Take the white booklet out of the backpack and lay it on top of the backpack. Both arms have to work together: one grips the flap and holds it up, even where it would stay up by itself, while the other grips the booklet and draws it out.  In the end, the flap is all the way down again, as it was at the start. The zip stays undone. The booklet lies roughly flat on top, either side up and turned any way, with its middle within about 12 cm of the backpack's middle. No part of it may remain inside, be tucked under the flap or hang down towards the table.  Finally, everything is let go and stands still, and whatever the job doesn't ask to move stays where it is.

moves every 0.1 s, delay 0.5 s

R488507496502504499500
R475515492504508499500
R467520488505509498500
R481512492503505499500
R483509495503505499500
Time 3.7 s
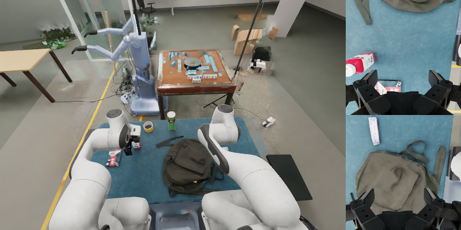C549 R555706363499600498505498400085e562620246 L431704360499600501505501400085e437620242

R478512494503508499500
R468519489504509498500
R481512492503506499500
R483510494503506499500
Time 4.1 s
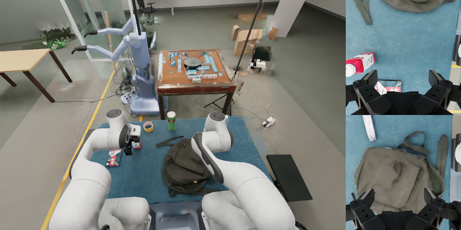C549 R546711360501600503495503400085e562623241 L431704360499600501505501400085e437620242

R478513493504508499500
R469518490505508498500
R471518489505509498500
R473516491504509499500
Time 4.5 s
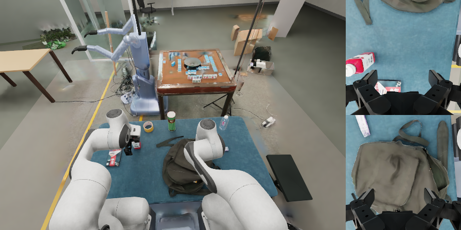C549 R537717356503600507485508401085e561625238 L431704360499600501505501400085e437620242

R470518491504509498500
R481512494502505499500
R481511494503506499500
R477513493504509500500
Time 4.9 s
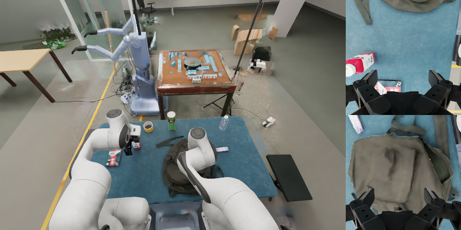C549 R528722353506599513474514404085e561626236 L431704360499600501505501400085e437620242

R468520489504509498500
R481513493502505499500
R483510496502505499500e486498505
R477512494504508499500
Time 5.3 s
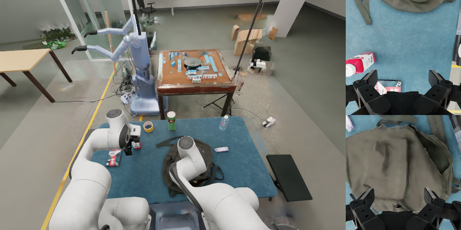C549 R518728349509598517464519409085e559626237 L431704360499600501505501400085e437620242

R469518490504508498500
R473521489503507498500
R479522491502507499500
R480522490502505499500
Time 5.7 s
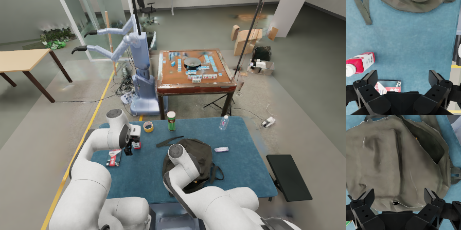C549 R509733345513597520455524414085e556624239 L431704360499600501505501400085e437620242

R487513494502503499500
R493511496
R496512495
R495515493
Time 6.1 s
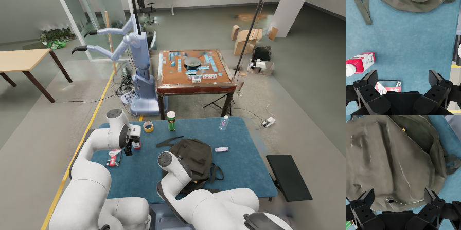C549 R499740341517596523446529421085e549624241 L431704360499600501505501400085e437620242

R496512495
R497509497
R497508497
R497507497
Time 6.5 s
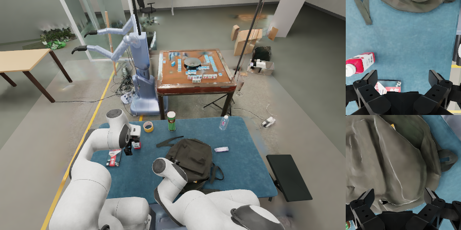C549 R495746337519595525443531424085e544623245 L431704360499600501505501400085e437620242

R497507497
R498507497e494501501
R498506498e494502500
R498503499
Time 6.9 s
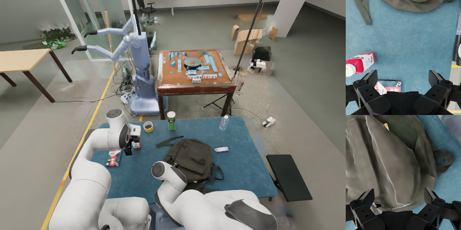C549 R494751335519595525443531424085e542622247 L431704360499600501505501400085e437620242

hold
hold
hold
hold
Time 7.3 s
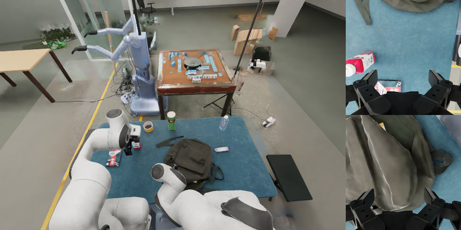C549 R493753334519595525443531424085e541622248 L431704360499600501505501400085e437620242

R500510500504500497500 L500500500500508499500
R500519500509500493500 L499500499501517499500
R501524502511500491500 L499500499501519498500
R502520505510500492500 L499500499501518498500
R505513511506500496500 L499501499501517498500
R508508513504500498500 L499501499501517499500
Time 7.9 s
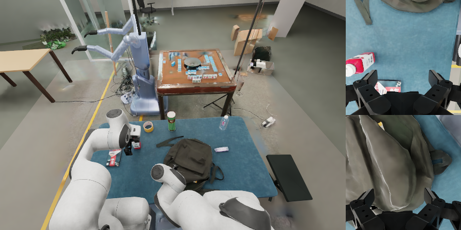C549 R493754334519595525444532424085e539623248 L431704360499600501503501400085e437620241

R509500514499500502500 L499501499501518499500
R508494513496500504500 L499500499501519498500
R508487513490499508500 L499500499501519498500
R508483514487499510500 L499500499501519498500
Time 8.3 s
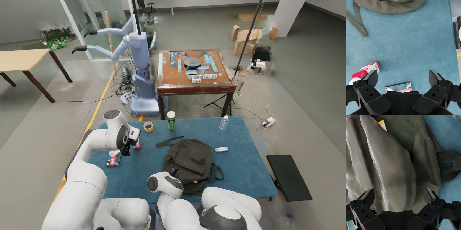C549 R494762335529588538448548429085e529628245 L431704360502600502476502403085e433620240

R509479516487499510485e529478527 L500500498501518499500
R510478517489498509485e525485517 L499500498501518498500
R509475516493498506488 L498500498501518498500
R509474515495498503500 L498501498500518498500
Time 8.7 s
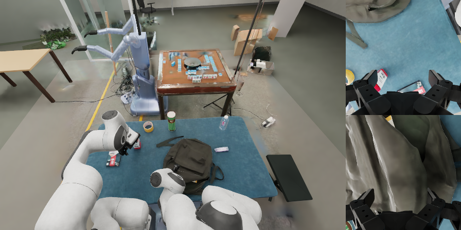C549 R497762341527589536446545428085e527627249 L430704360505600503450505413085e429621240

R509475517499499500480 L499501499500518499500
R509476518500499500480 L500499499501518499500
R511483518502498498464 L499499499501518499500
R512487519502499498473 L499500498500516498500
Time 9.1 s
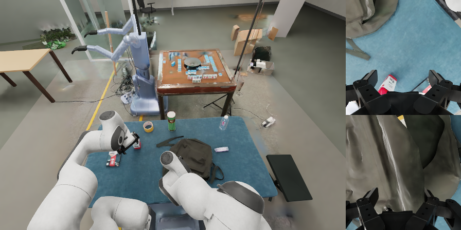C549 R501753349515597520443525422071e536619259 L430704360508600503428507431085e425621239

R509492515502499498483 L499500499500511499500
R507494512502499498492 L499499500500508499500
R506496511502500498500 L499499500500507500500
R505497510502500498500 L499500499500507499500
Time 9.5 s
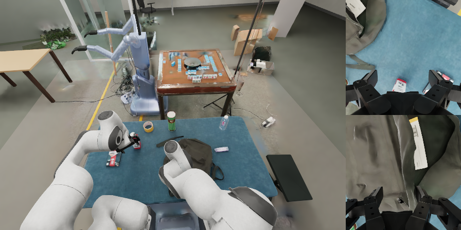C549 R504743356513597519444523420052e539619256 L430704359510600502412509453085e421622239

R504499509502500499500 L500500500500505500500
R503499507502499499500 L500500499500504500500
R503500506 L500499499500504500500
R503500506501500499500 L499499499500504499500
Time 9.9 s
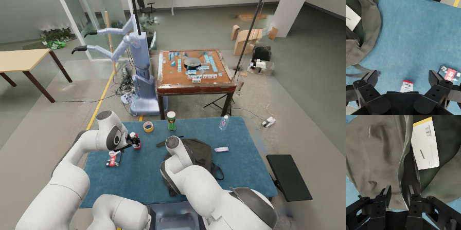C549 R508740362515596522446527420030e538619256 L430704359511599501406511468085e419622240

R501500505502498500482 L499500499500510499500
R499499503504496501482 L499500499501517499500
R499500500504495502474 L499500499501519498500
R501499499504496502483 L498499499500518498500
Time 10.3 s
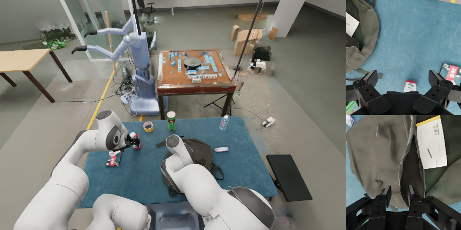C549 R509739366517595525447530421030e537619257 L430704359512599500404511475085e417622240

R501500500502498501491 L498499498500518499500
R500500500501499500495 L499499499501519499500
R500501499500500500495 L500500500500511499500
R500501499500500500495
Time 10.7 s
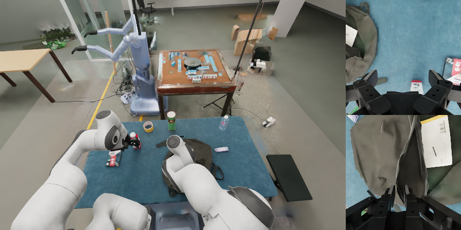C549 R510738368515594529450533420013e537619257 L430704359513599499401513494085e415623240

hold
hold
hold
Re512494509
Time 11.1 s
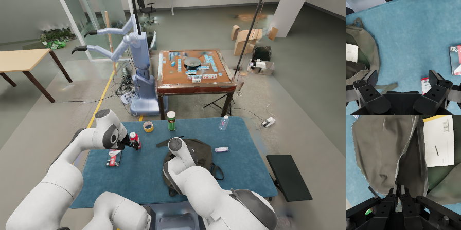C549 R510738368513594532452534419005e538619255 L429704358514599496403515519085e411623242

Re523489517
Re531486524
Re530488524
Re532490524
R499501499e535490527
R500502500
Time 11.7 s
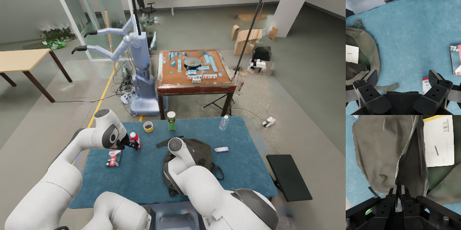C549 R510738367513594532452535420005e540619257 L429704358514599496403515520085e411623242

R501503501
R501503500
R501503500
hold
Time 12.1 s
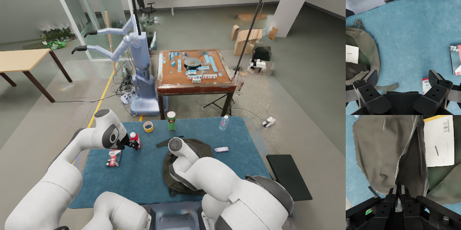C549 R510737367513594532452534419005e550615264 L429704358514599496403515520085e411623242

R501500501
hold
hold
hold
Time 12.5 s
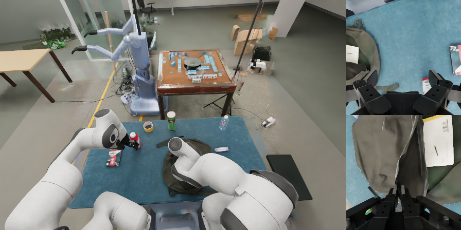C549 R509738367513594532451534420005e553613267 L429704358514599496403515520085e411623242

R504495509493500502495
R507491516487500505495
R507489519486500505495 L512508498500501500500
R504490514489500504495 L524517497500502500500
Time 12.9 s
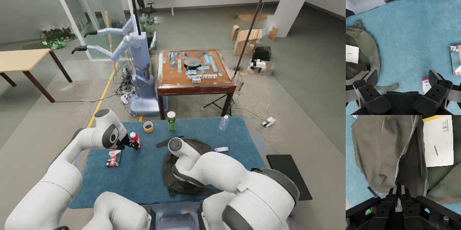C549 R509738367513594532451534419005e555613269 L429704358514599496403515520085e411623242

R501492508490500503495 L533523497501502499500
R501494506494500503495 L519514500
R503495510493500503495 L517512499501501499500
R503495511491500504495 L522515498500503499500
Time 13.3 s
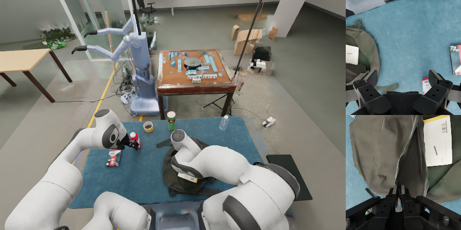C549 R511736372510597521450523417005e557612274 L430704358514599495403515521085e411623242

R504491516488500504495 L531522497500503499500
R504491516489500504495 L530521499500502500500
R502493512490500504495 L528518499501502499500
R503494512490500504495 L531520497501502499500
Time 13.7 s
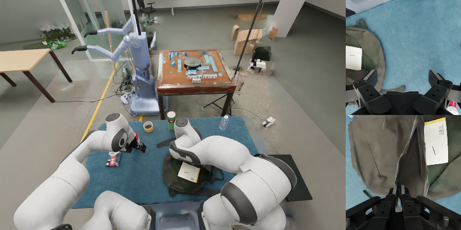C549 R513733376506599509449511415005e557612281 L439711358514599496404515523085e410622245

R502495509494500502495 L519514498
R502496508494500502495 L518513499500501500500
R501496508493500503495 L522514499500502499500
R503495513490500504495 L532522497500503499500
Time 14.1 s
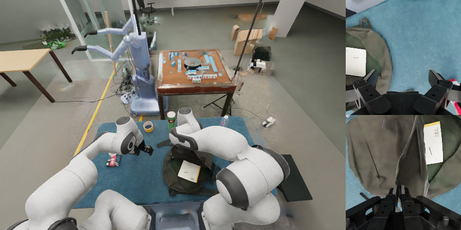C549 R514731382502600494448496414005e556612289 L451718357514599495405515527085e411620249

R503496511493500503495 L520515499
R499497502 L517511498
R497497497 L522512496501501499500
R497498497 L533520493
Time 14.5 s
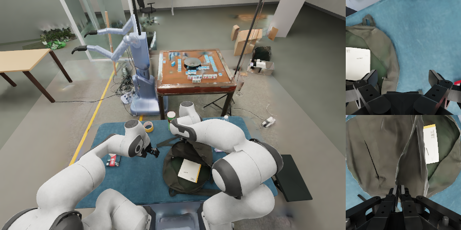C549 R516729386499599484448486416005e554613296 L459724356514599495406515530085e412618255

R498498499 L520514496
R499498499 L517510497
R499498499 L521511494
R499499500 L531517490
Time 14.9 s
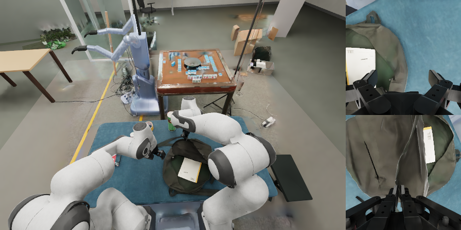C549 R517729389497597476448478417005e553615302 L469731356514599494407515532085e415616262

L531520491
L528517493
L529516492
L519510495
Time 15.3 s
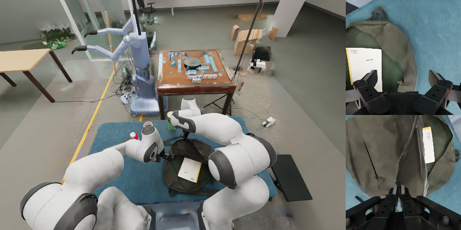C549 R516728389497597476449478417005e553615301 L478736354514599495407515533085e420614268

L519511496
L521514496
L530519492
L527522495
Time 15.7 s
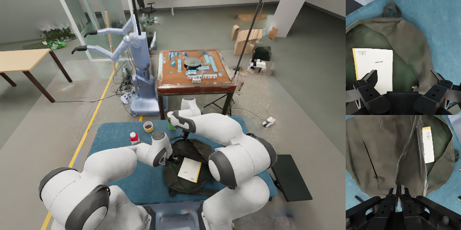C549 R516728389496597476449478417005e553614301 L491744350514599495407515534085e427612276

L519519500
L513518502
L508510501
L505508502
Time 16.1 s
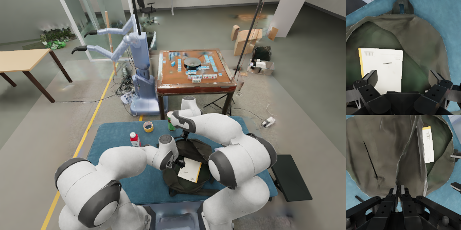C549 R516728389496597476449478417005e553614301 L500750348514599495407515534085e435612282

L503509503
L504513503
L505510502
L503506502
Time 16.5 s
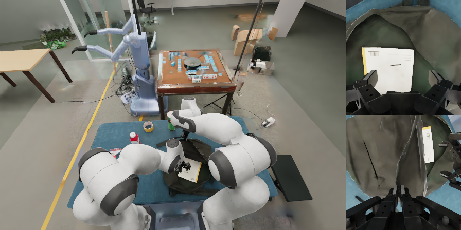C549 R516728389496597476449478417005e553615301 L508757347514599495407515533085e447614289

L502505502
L502507502
L503507502
L502505503
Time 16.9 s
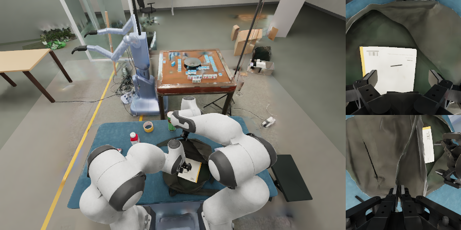C549 R516728389496597476449478417005e553615301 L510762347514599494407515533085e451615291

L500502502
hold
hold
hold
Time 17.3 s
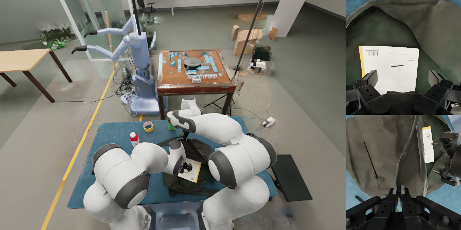C549 R516728389496597476449478417005e553615301 L511764348514599494407515533085e454616293

L499501501e500500501
L497503501e501501503
L495506502500500502500e502502505
L493508503500501504500e503503508
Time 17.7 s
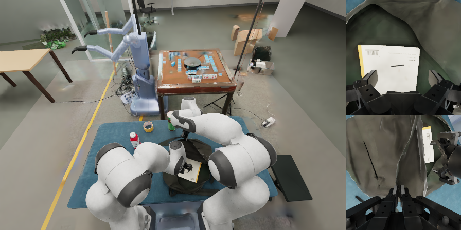C549 R516728389496597476449478417005e553615301 L511765348514599495407515533085e456617294

L493510503500501504500e503504511
L493511503500500504500e501504514
L493513502500500504500e500505517
L496512500500501503500e498505519
L499511499e495505519
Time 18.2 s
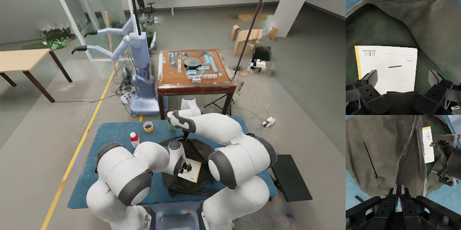C549 R516728389496597476449478417005e553615301 L510767348513599494407514534085e456617295

L500509498499501500500e492505520
L502507498e490505520
L506503498499500499500e487505519
L509500499500500497500e485504518
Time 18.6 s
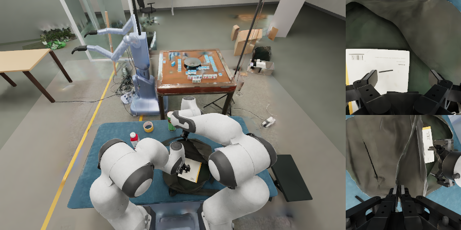C549 R516728389496597476449478417005e553615301 L507771349507600494407509534085e456619301

L510498499500500496500e483504517
L509496500500500496500e483504514
L509494500500500496500e484503511
L509493502501500496500e486502508
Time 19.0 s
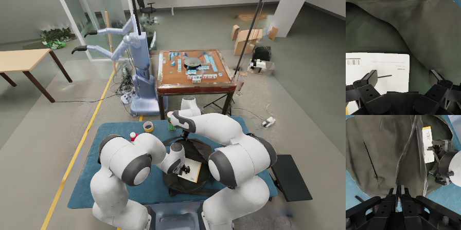C549 R516728389496597476449478417005e553615301 L507775348507599492407509536085e452621308

L507495501501500497500e489502506
L503497500e493501504
Le497501502
hold
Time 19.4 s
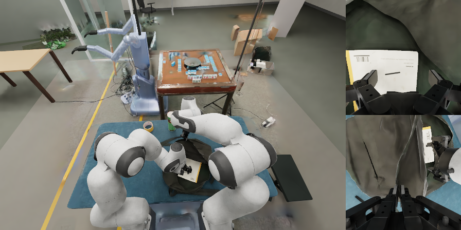C549 R516728389496597476449478417005e553615301 L511773348512599493408514536085e446622314

hold
hold
hold
L500510501
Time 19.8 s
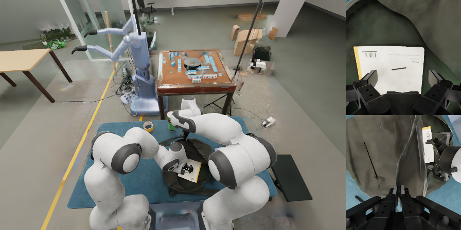C549 R516728389496597476449478417005e553615301 L513771348516598494408517536085e442623316

L501520501
L503521500499500498500
L503515500
L504506501500499499500
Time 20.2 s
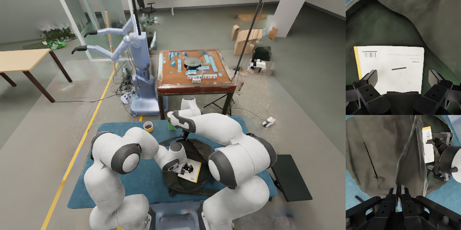C549 R516728389496597476449478417005e553615301 L513771348516599494408517536085e442623316

L509503497500498499500
L514501494500497499500
L512501495501496500500
L512501495501496500500
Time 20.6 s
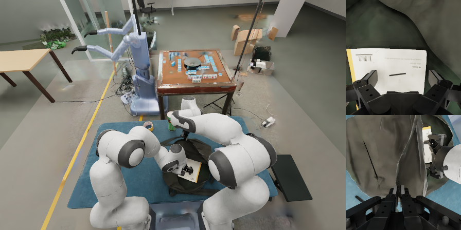C549 R516728389496597476449478417005e553615301 L514778348517598492409519536085e445627322

L515500492500496500500
L514500493500496500500
L513501494500497500500
L511501496500496500500
